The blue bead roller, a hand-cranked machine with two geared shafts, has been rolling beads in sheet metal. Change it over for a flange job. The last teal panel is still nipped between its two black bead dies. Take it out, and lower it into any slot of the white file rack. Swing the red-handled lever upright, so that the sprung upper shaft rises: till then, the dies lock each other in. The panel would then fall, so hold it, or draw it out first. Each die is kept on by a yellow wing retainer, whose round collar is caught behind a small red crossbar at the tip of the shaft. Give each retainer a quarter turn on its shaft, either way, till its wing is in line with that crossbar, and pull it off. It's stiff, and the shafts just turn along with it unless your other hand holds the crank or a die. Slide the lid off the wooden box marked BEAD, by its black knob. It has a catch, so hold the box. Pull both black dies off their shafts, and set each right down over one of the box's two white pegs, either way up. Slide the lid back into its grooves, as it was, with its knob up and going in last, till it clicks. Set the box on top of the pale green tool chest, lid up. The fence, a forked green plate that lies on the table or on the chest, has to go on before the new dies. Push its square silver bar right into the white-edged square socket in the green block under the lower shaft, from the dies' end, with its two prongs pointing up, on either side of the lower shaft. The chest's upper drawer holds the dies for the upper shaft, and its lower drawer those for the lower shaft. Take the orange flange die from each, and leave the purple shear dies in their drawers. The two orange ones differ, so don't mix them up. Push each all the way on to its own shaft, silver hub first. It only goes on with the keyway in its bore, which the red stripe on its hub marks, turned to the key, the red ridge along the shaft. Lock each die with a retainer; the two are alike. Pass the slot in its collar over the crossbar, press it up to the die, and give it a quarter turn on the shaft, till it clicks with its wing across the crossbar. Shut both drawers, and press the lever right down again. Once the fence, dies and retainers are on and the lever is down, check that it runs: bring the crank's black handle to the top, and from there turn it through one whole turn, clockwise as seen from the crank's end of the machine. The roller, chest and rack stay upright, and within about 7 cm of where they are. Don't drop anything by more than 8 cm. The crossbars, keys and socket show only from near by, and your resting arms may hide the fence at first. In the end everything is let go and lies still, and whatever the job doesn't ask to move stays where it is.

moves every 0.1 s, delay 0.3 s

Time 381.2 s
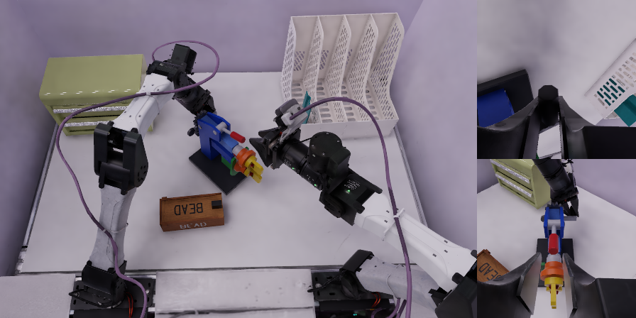C559 R515665360431511571572499570026 L484711416529588537562453563018

L493510504500499503500
L493510504499499503500
L493510503499499503500
L494510503500499503500
L494510503500499503500
L494510503500499503500
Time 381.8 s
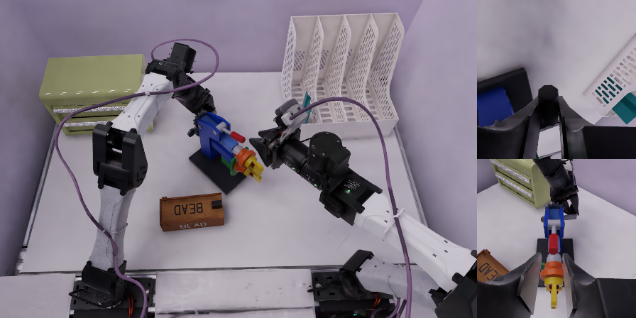C559 R515665360431511571572499570026 L484710416529588537562453562018

L494510503500499503500
L494509503
L494506503
L494503503
